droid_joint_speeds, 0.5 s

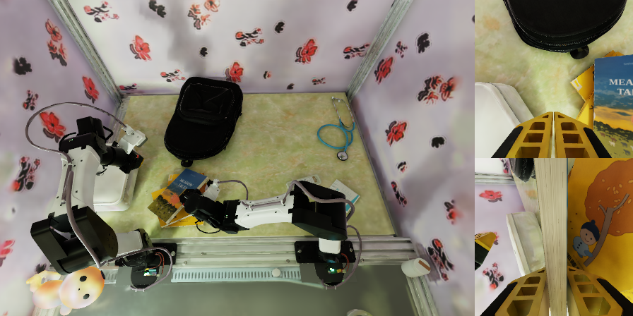R joints 78 108 61 14 24 104, 169 173 95, 55 66 -51, -32 -40 -86, 12. L joints 18 76 64 -60 24 50, 285 332 158, 40 -29 -87, -57 -82 2, 0. Camera -116 0 846, 51 -1 -86, -1 -100 0

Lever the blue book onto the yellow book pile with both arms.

[0.01, 0.05, -0.07, 0.12, 0.02, 0.01, 0.55, 0.00, 0.00, 0.00, 0.00, 0.00, 0.00, 1.00]
